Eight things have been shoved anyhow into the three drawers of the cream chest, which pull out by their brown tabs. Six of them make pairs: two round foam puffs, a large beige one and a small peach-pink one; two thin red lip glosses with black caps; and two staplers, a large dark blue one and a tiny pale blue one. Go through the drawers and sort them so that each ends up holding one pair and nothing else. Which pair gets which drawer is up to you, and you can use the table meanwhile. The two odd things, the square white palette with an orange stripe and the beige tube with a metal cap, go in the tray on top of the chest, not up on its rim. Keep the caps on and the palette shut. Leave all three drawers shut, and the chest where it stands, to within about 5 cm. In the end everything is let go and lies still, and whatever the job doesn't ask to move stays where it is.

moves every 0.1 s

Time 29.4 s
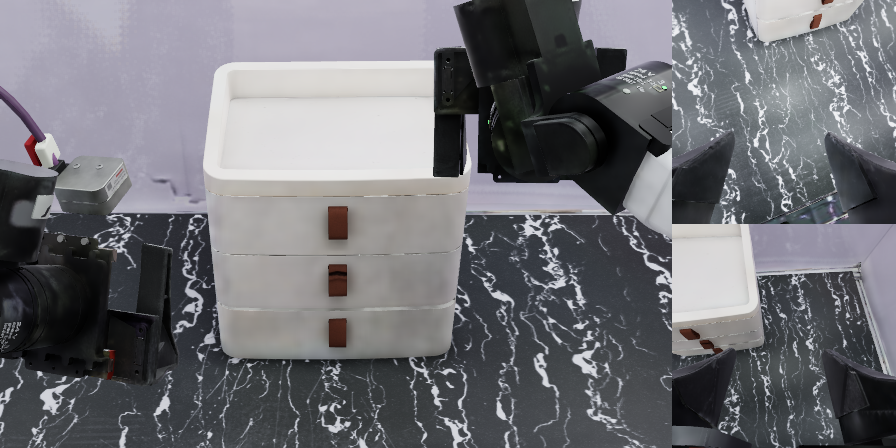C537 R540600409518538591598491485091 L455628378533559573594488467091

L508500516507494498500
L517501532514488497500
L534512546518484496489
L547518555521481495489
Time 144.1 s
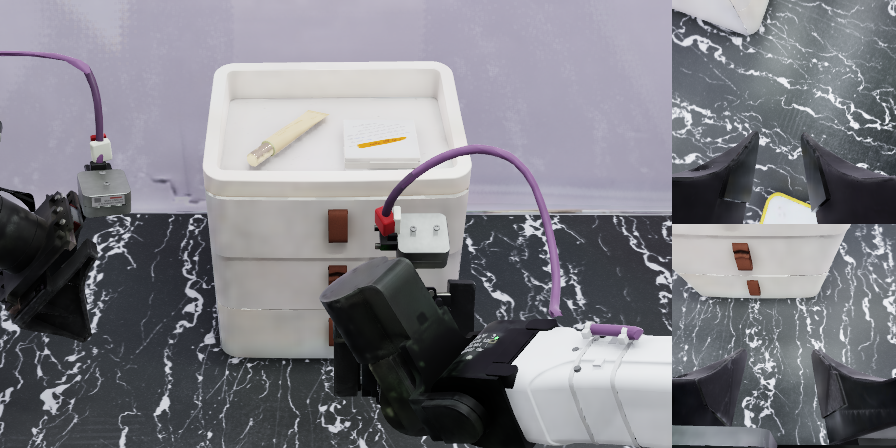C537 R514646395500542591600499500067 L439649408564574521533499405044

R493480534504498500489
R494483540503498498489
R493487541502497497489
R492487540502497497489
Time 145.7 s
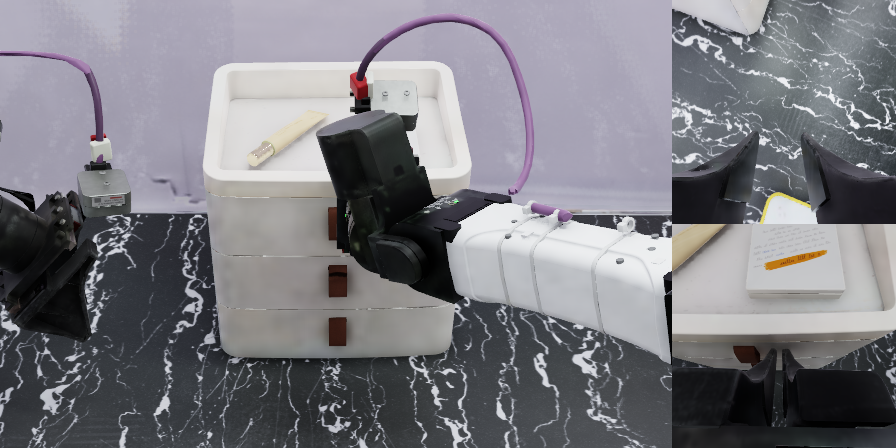C537 R509632428500535594600499500005 L439649408563574521533499405044

R504511512499499499495
R505511512
R506511496499501498500
R507511480498502498500
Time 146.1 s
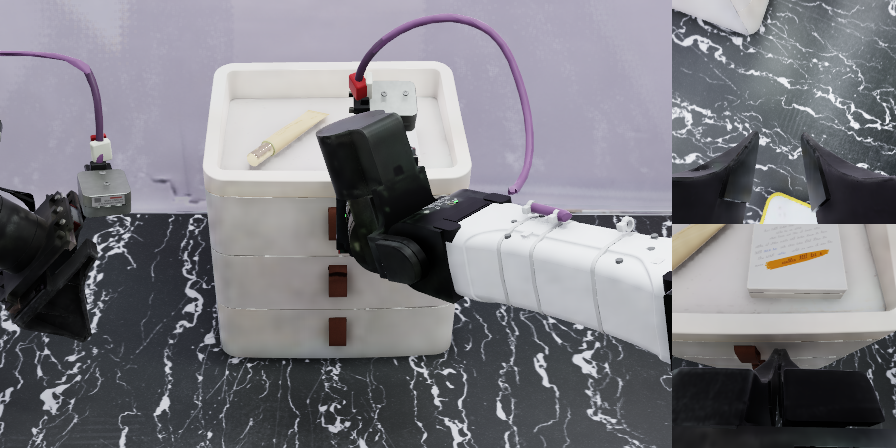C537 R510633428500535594600499500000 L439649408563574521533499405044

R510510460496502496508
R512506442494502496508
R510486426493502498540
R511474419493502499540
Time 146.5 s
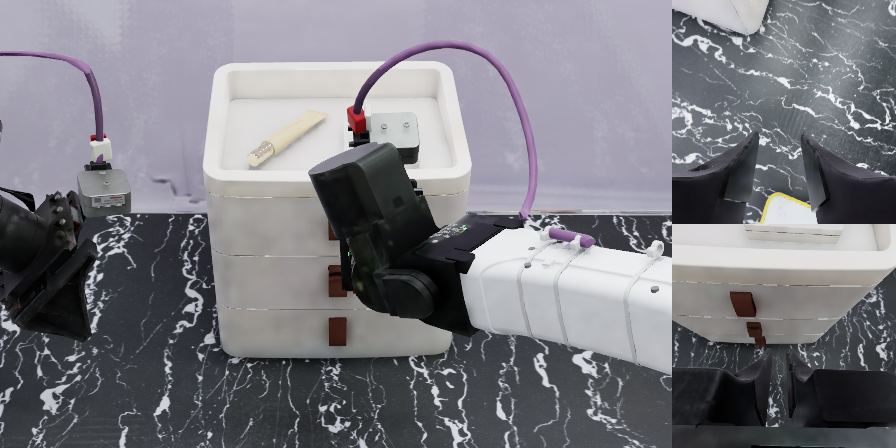C537 R510633413501540592600495501028 L439649408563574521533499405044

R507471429495502501540
R504477441496500502530
R504493464496501500522
R506502481496502499511
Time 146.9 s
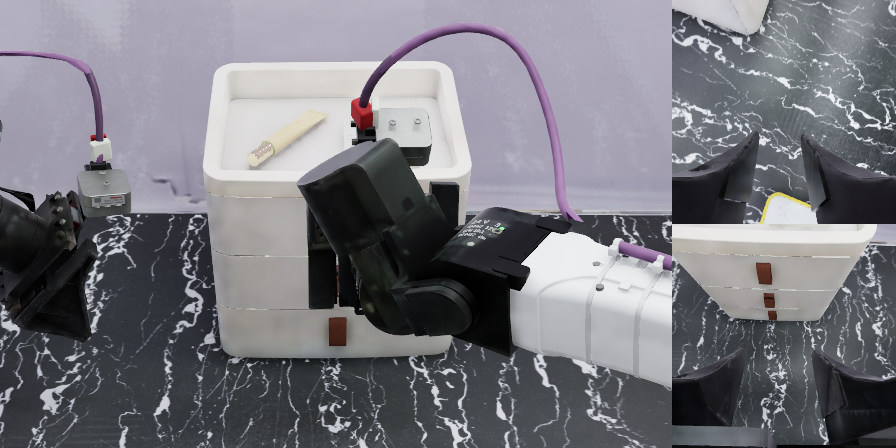C537 R509624397497542591600499503069 L439649408563574521533499405044

R507504492497503498500
R506502495499502499500
R505499497
R504499497
